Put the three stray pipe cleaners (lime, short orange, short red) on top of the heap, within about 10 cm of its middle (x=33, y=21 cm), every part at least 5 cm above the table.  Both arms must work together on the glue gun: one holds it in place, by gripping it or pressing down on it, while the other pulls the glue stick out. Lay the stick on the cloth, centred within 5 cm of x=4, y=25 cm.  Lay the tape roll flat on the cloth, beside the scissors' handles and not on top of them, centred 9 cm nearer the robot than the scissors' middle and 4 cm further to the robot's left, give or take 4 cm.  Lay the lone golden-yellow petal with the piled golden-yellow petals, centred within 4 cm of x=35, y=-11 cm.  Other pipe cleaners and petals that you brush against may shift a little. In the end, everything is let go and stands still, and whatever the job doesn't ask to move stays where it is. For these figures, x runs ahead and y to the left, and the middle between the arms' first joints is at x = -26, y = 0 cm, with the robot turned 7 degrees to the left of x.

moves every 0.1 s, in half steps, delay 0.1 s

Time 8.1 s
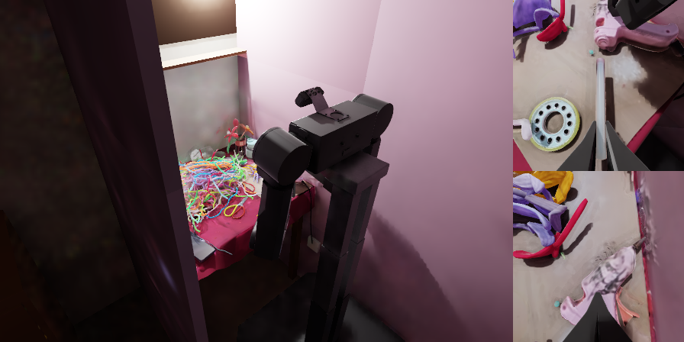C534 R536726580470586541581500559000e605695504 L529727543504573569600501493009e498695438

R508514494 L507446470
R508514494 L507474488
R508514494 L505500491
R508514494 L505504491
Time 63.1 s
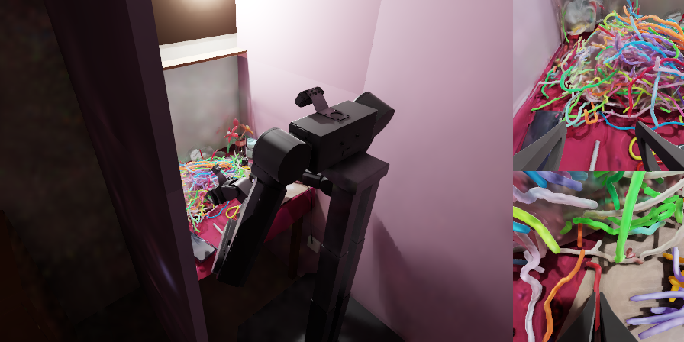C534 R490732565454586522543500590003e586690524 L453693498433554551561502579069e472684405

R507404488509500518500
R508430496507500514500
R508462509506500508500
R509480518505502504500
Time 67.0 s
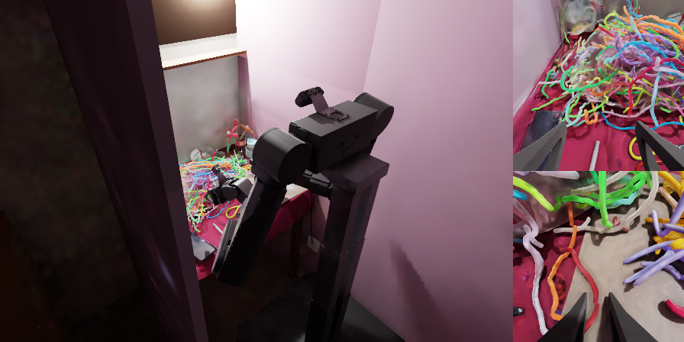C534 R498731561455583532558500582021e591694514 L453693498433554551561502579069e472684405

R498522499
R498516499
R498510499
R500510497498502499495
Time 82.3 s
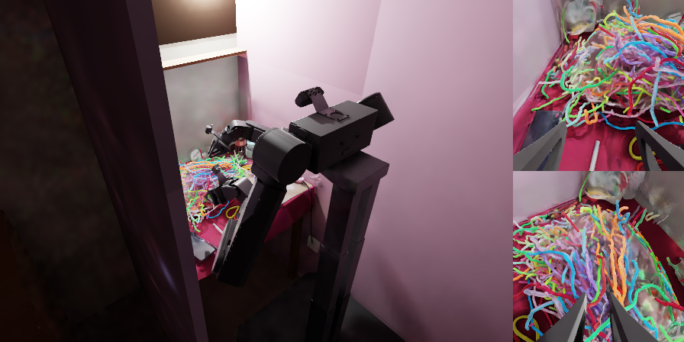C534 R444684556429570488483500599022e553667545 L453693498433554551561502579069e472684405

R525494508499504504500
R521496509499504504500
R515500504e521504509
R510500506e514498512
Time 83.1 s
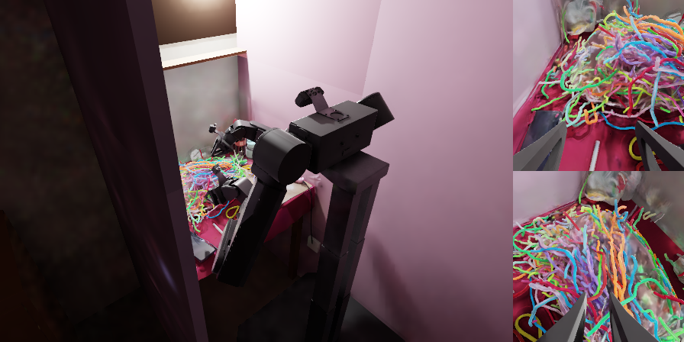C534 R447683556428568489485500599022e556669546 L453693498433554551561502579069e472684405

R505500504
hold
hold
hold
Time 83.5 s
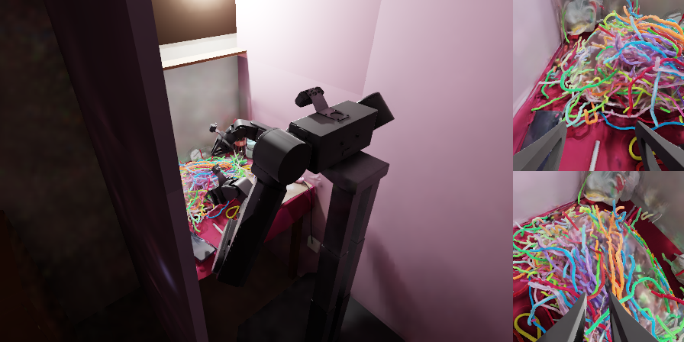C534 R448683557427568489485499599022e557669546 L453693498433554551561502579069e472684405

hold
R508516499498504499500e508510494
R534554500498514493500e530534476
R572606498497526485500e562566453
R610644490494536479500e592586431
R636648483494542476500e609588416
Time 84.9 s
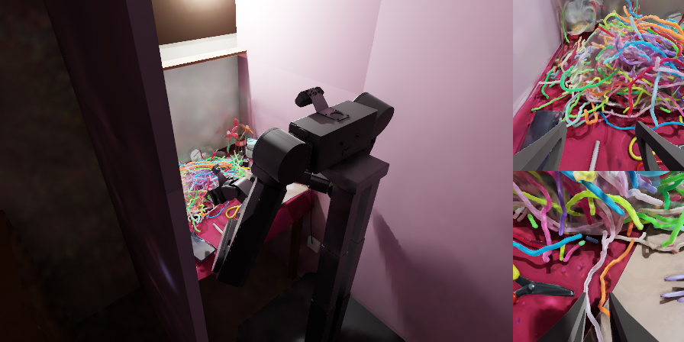C534 R491725550448584517533501594022e591692519 L453693498433554551561502579069e472684405

R499496507
R498498506
R497496503
R497498503
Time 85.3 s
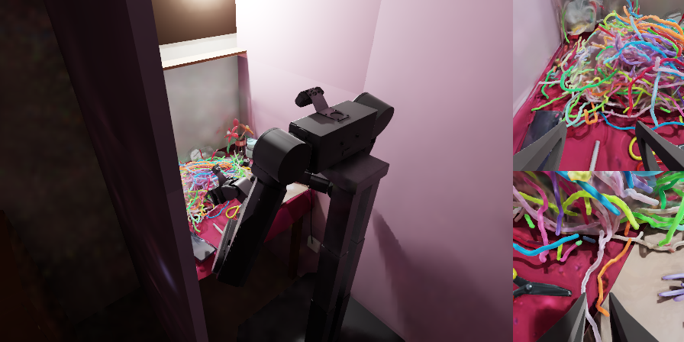C534 R491725551448584518534501594022e591692519 L453693498433554551561502579069e472684405

R496498502
hold
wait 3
R499518502500500500495
R495534503500502500495
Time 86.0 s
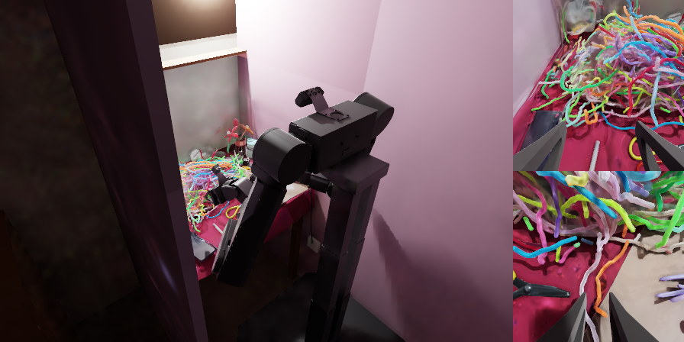C534 R491724552448583519534500594021e591692519 L453693498433554551561502579069e472684405

R496546502498502496495
R494544498
R491532492
R492524491
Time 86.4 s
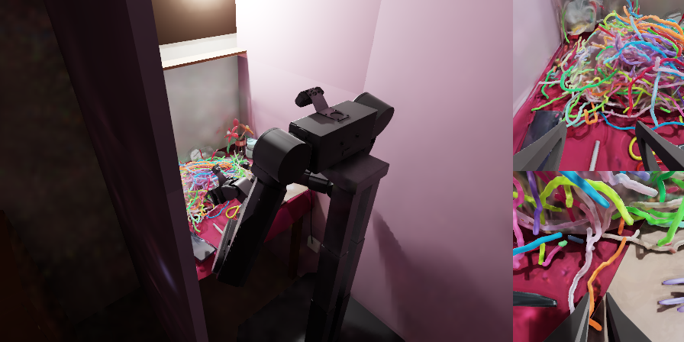C534 R491731554449583520536499593016e590692520 L453693498433554551561502579069e472684405

R495524488
R495524488
R493518486
R494514485
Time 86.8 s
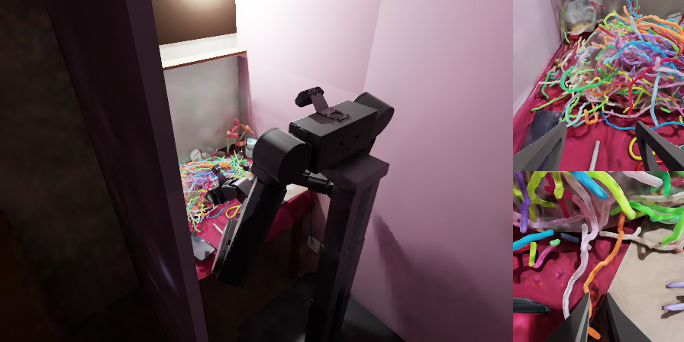C534 R490733555448583521536499593016e590692520 L453693498433554551561502579069e472684405

R496514483498498499495
R496514483498498499495
R497514482497498497495
R495514481497498497495
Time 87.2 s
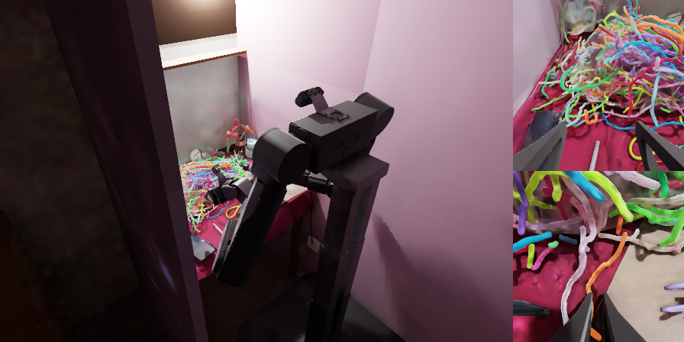C534 R490733555448583521536499593010e590692520 L453693498433554551561502579069e472684405

R494512482496498499495
R497512482
R502510488
R505510494
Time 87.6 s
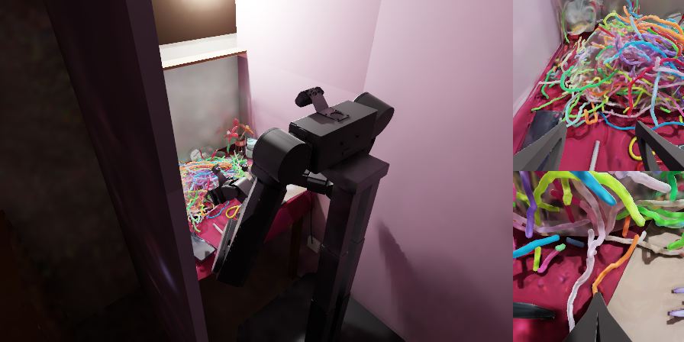C534 R489733554448583521536499593000e589692519 L453693498433554551561502579069e472684405

R505510494
R505498494
R507484495
R512466489
R513450487
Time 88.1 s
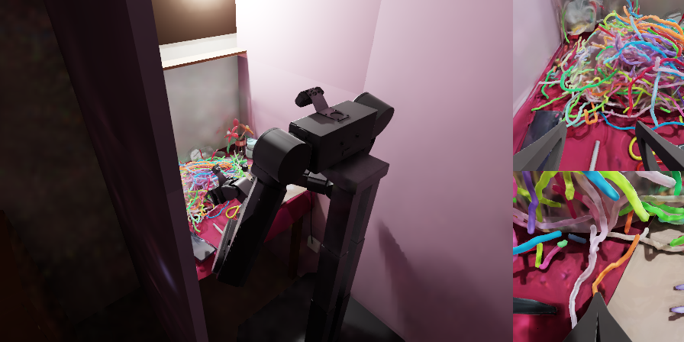C534 R490733552450585519535500593000e589692519 L453693498433554551561502579069e472684405

R514426486505500512500
R509404492510502519500
R506422505510502516500
R506454518508502509500
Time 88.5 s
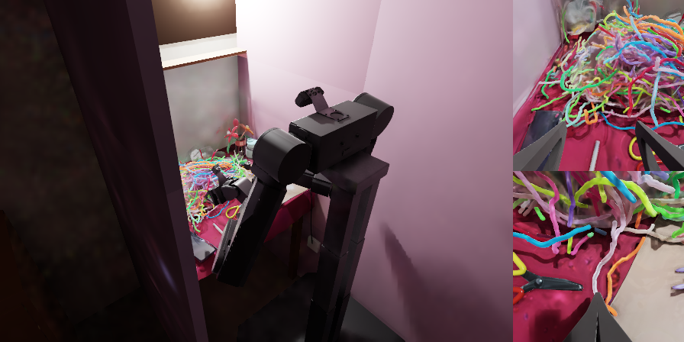C534 R492725546447583518535502594000e592694515 L453693498433554551561502579069e472684405

R507474526506502505500
R508480525506502502500
R506480524506502502500
R506478524506502505500
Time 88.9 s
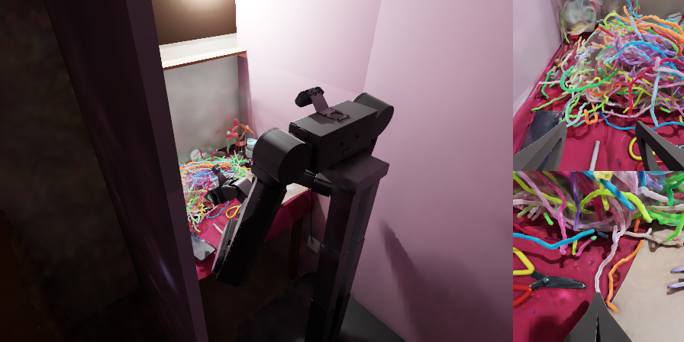C534 R492723546446582518535502594000e593694515 L453693498433554551561502579069e472684405

R505480519505502504500
R501486514
R498492506
R496492505
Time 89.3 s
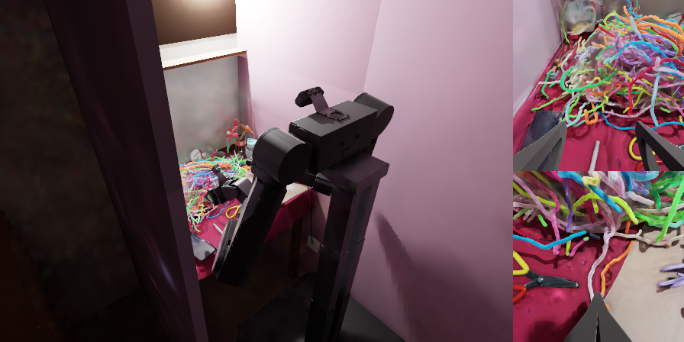C534 R493722548445581520535500594000e594694516 L453693498433554551561502579069e472684405

R497494503
R499496502
hold
hold
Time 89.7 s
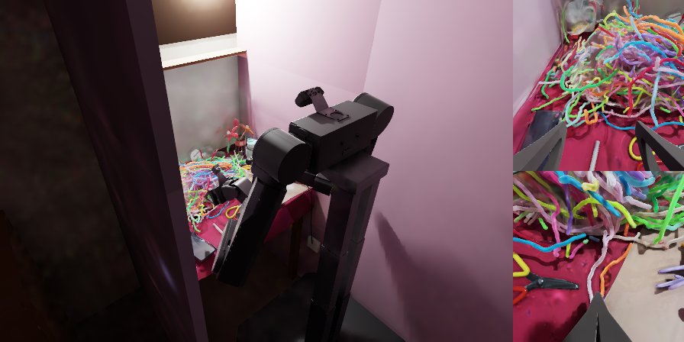C534 R493721548445581521535500594000e594693516 L453693498433554551561502579069e472684405

R491514508498496496514
R483528514496494492514
R485544518498496490510
R491556508496496492500
R498558493496496492500
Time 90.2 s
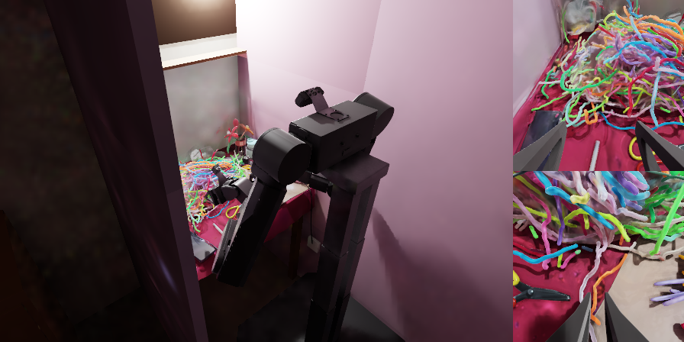C534 R490722552445581520533499594013e591692520 L453693498433554551561502579069e472684405

R499556489497498495500
R496542492
R499540492
R499538489
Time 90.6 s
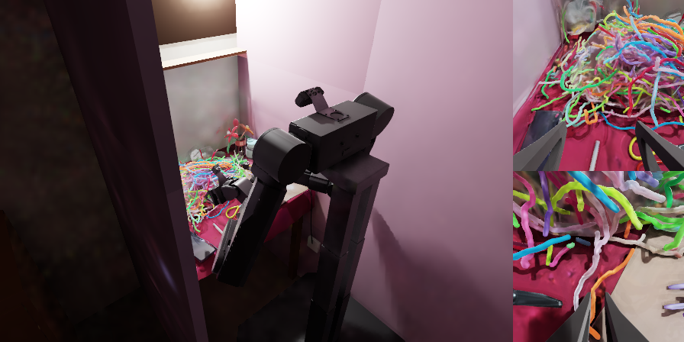C534 R490730553446582518533500595013e591692520 L453693498433554551561502579069e472684405

R499536489
R499528489
R499518489
R501518490499498494495
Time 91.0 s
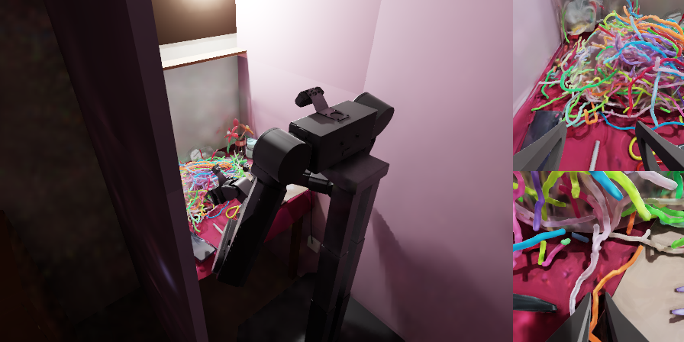C534 R490733553446582518532500595013e591692520 L453693498433554551561502579069e472684405

R501518490499498494495
R499516489498498496495
R499514489498500496495
R499510492
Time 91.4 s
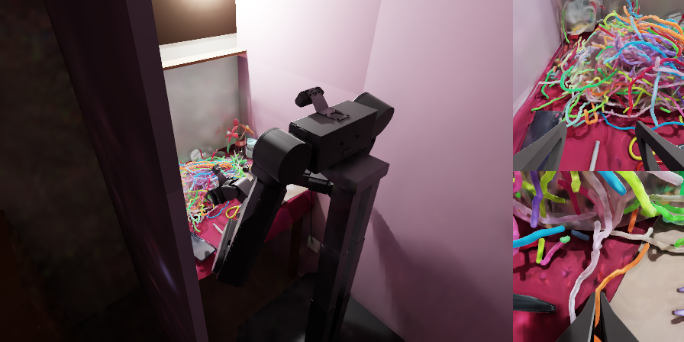C534 R490734553447583518532500595004e590692520 L453693498433554551561502579069e472684405

R499510492
R499510492
R499510492
R498496493498498499506
R498482496
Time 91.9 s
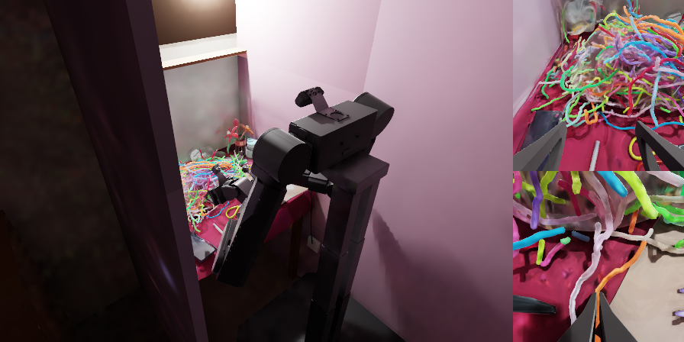C534 R490734553447583518532499595003e590692520 L453693498433554551561502579069e472684405

R502464491
R503446490
R505424488503500513500
R509410486505502519500
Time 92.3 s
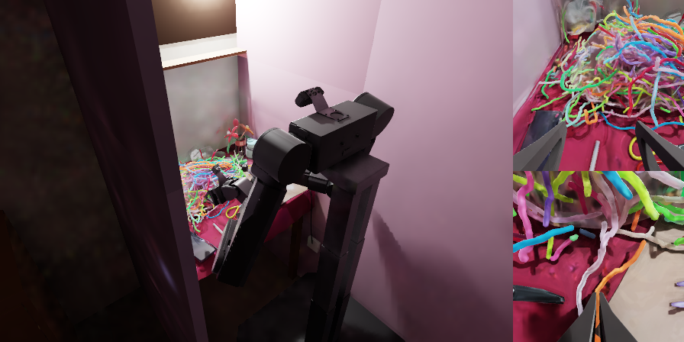C534 R490730550450585517531499595003e590692520 L453693498433554551561502579069e472684405

R509436492504502514500
R509466505504502508500
R508484512
R511490512
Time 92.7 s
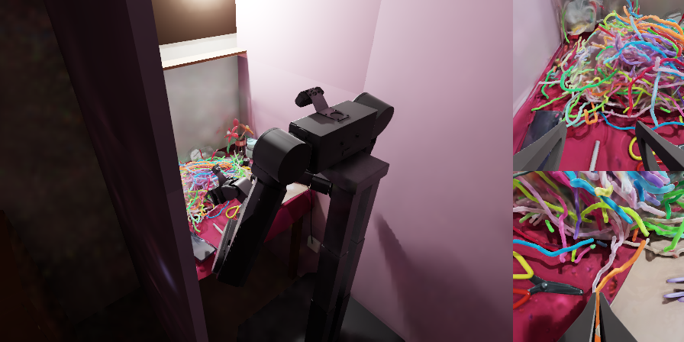C534 R490722547445581518531500595003e592693518 L453693498433554551561502579069e472684405

R511490512
R510490513
R508492509
R503494503
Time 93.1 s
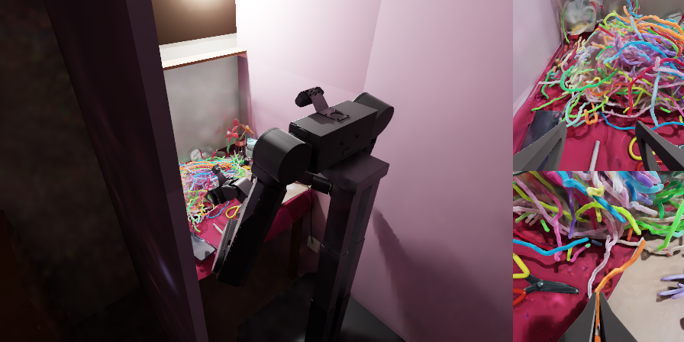C534 R491721549444581519532500595003e593693518 L453693498433554551561502579069e472684405

R501496498
hold
hold
hold
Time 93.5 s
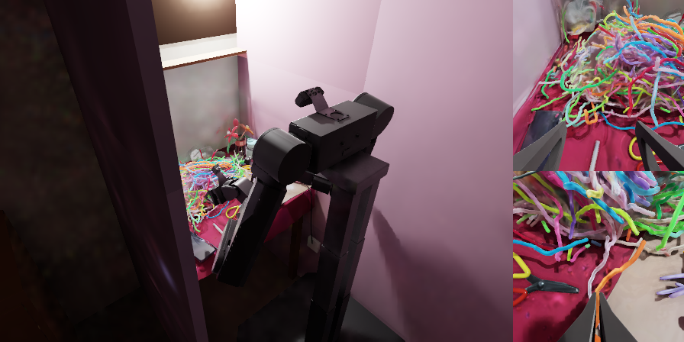C534 R491721549444581519532500595003e593693518 L453693498433554551561502579069e472684405

hold
R489476501502496504500
R477450499502492507500
R461416504504486514500
R444388508507484519500
R434386513509484520500
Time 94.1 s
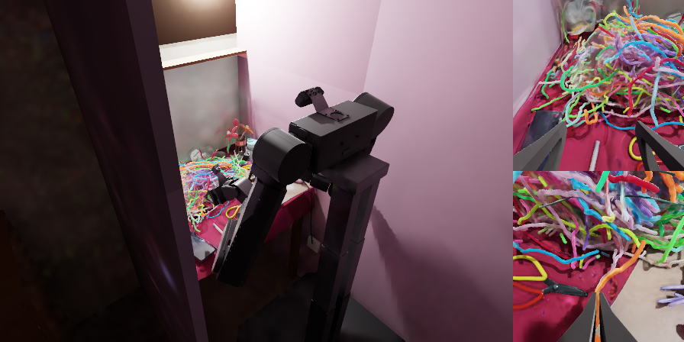C534 R487712547439578514525502597003e591692521 L453693498433554551561502579069e472684405

R425394505508484522500
R424422504505482512500
R420444493502480504500
R417460496500480497500
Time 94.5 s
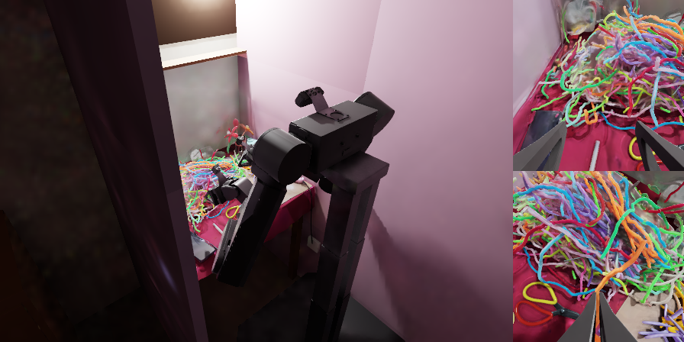C534 R476693550429570511514499599003e582688529 L453693498433554551561502579069e472684405

R417480491497480495500
R414488496499480494500
R414494494498480493500
R413494495499480492500
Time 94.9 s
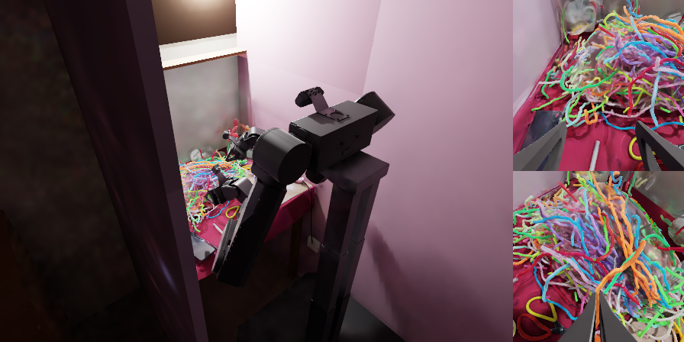C534 R462688551430571501500499600003e569680537 L453693498433554551561502579069e472684405

R411496494499478492500
R417498493499480492500
R424516494499484489500
R430532491497484487500e427428525
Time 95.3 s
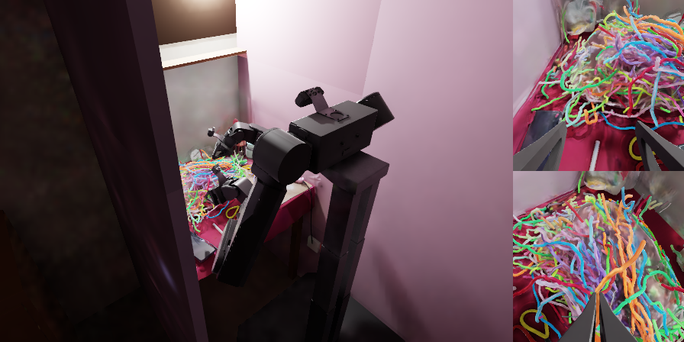C534 R447686552432573492487498599003e555669544 L453693498433554551561502579069e472684405

R448550488499488486500e438438518
R467560496503490484500
R482558490502494488500
R492552488501498490500
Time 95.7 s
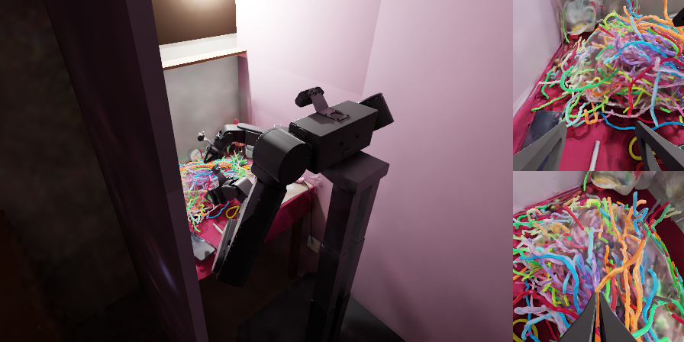C534 R438693552437577487480500598003e546659548 L453693498433554551561502579069e472684405

R492522485501496496521
R492510485501496498521
R489502485501498498514
R489500485
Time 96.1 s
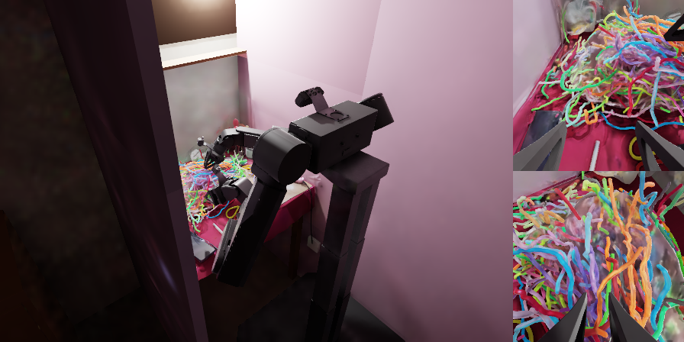C534 R439698552438578487480501598022e545659547 L453693498433554551561502579069e472684405

R490500484
R490500484
R492498488
R504480498500498503500
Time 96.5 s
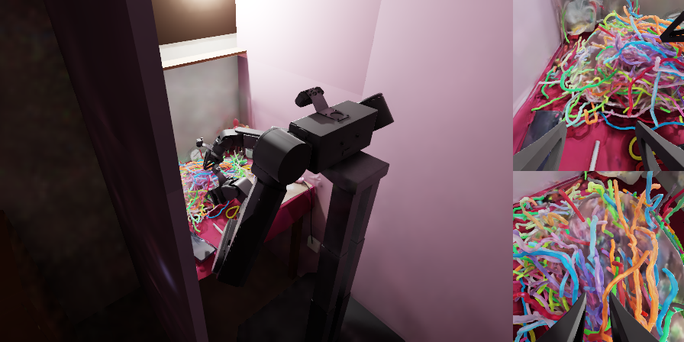C534 R438698550439578486479501598023e544659547 L453693498433554551561502579069e472684405

R513462503499500507500
R520444501498500514500
R533444507497502516500e551522519
R545448506497510519500e566538511
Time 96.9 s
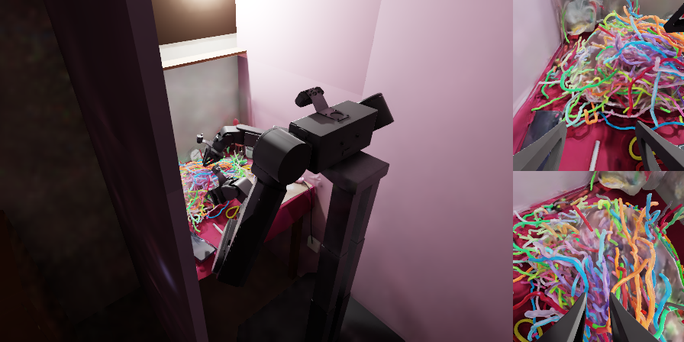C534 R439690548436575484478501597023e547661547 L453693498433554551561502579069e472684405

R550444503501516521500
R531462487499508517500
R514480493501500508500
R507490511
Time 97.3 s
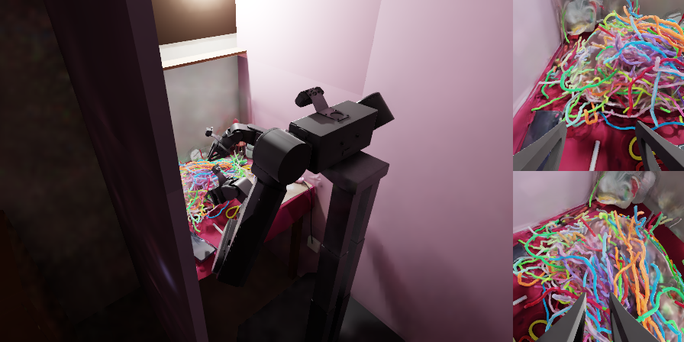C534 R445683547428568487484501599023e556668546 L453693498433554551561502579069e472684405

R507494514
R507496514
R507494514
R507494514
R505496509
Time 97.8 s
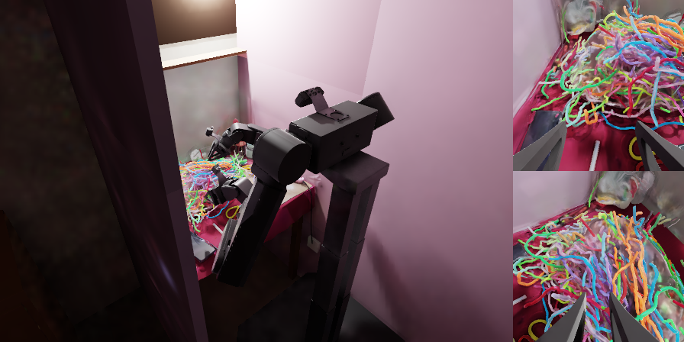C534 R445683548428568488484501599023e556668547 L453693498433554551561502579069e472684405

R502498504
hold
hold
hold
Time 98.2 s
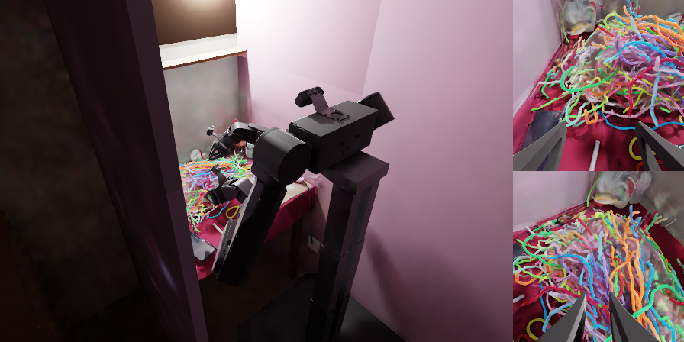C534 R446683548428568489485500599023e556668547 L453693498433554551561502579069e472684405

hold
hold
hold
hold
